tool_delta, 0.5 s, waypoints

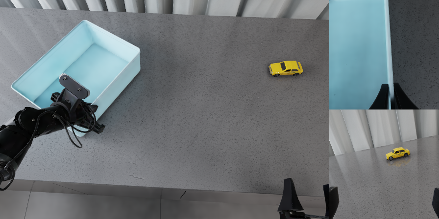R 334 571 67, 7 7 99, 97 21 -9, 99. L -201 594 281, 34 76 55, 82 4 -56, 4. Camera 686, 0 91 42, 100 0 0

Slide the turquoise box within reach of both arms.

L471482483490498502496
